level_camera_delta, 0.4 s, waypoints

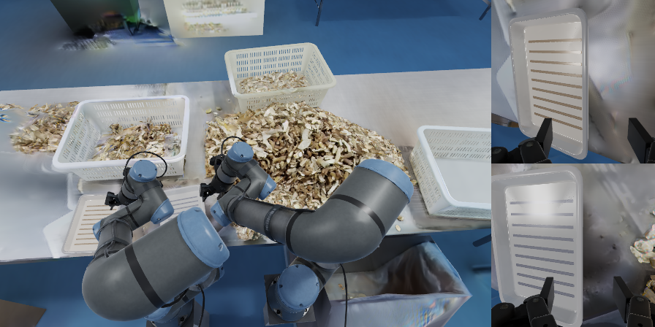R -137 954 487, -41 91 -8, 89 42 19, 57. L -474 942 437, -54 84 -3, 84 54 4, 69. Camera 1069, 0 82 57, 100 0 0

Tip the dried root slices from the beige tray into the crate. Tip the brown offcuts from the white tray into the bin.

R509479503499500501513 L500500500500500500501
